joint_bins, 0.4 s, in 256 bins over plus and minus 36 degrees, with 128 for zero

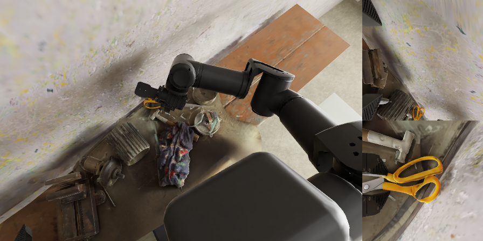R joints -51 -22 58 -84 -92 82 -54, 463 -88 20, 27 -4 -96, 66 -72 22, 26. L joints 37 26 80 -146 27 66 -74, 267 443 305, 73 -34 -59, -40 -91 2, 108. Camera 145 28 839, 26 -14 -95, -48 -88 0

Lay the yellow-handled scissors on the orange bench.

109 124 148 129 94 115 113 0 128 128 128 128 128 128 128 255
